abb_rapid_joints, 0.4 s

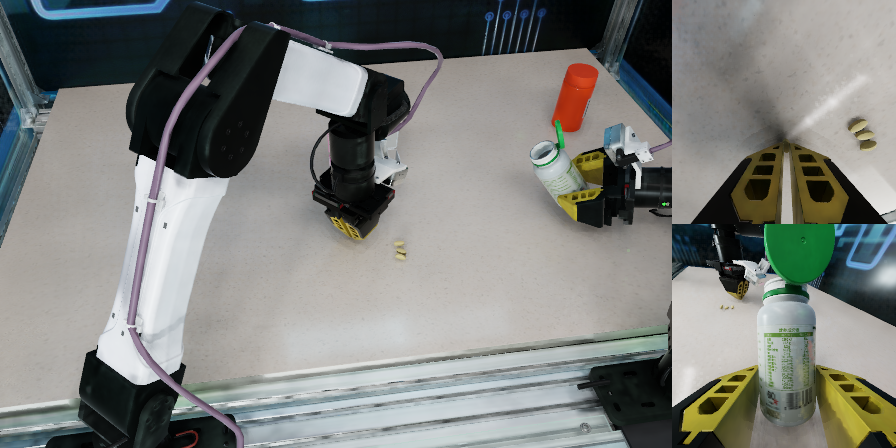R joints -29 108 42 -21 -75 -97, 307 -289 52, 47 84 -26, 88 -44 17, 49. L joints -42 122 87 -52 1 2, 299 30 13, 3 -4 -100, -71 -71 1, 6. Camera -294 136 620, 71 -9 -70, -14 -99 -1
T_ROB_R: MoveAbsJ [-29.1,108.1,41.9,-21.0,-74.7,-97.5], vmax, fine, tool0;
T_ROB_R: g_MoveTo 49.3;
T_ROB_L: MoveAbsJ [-42.0,121.8,87.2,-52.1,1.0,2.2], vmax, fine, tool0;
T_ROB_L: g_MoveTo 6.1;

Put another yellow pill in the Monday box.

T_ROB_R: g_MoveTo 35.1;
T_ROB_L: MoveAbsJ [-41.6,117.9,92.8,-52.2,-1.9,-3.7], vmax, fine, tool0;
T_ROB_L: g_MoveTo 0.0;
